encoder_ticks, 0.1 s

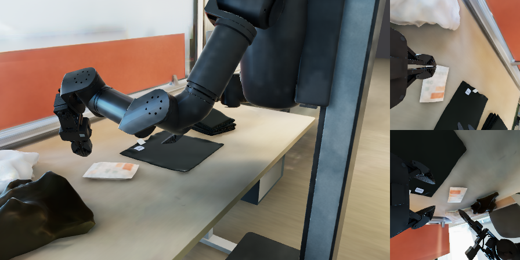R joints -6 -22 40 -107 62 -2 39, 416 76 101, 50 65 -57, 51 31 80, 72. L joints -20 31 -7 -88 -22 43 -72, 528 310 86, 35 -42 -84, -78 -63 -1, 0. Camera -327 952 544, 51 -79 -35, -84 -55 0
1978,1801,2506,831,2751,2022,2495,72,1818,2402,1966,1050,1796,2538,1233,0

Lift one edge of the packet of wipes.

1958,1815,2522,862,2764,2009,2484,73,1804,2399,1953,1072,1793,2524,1234,0
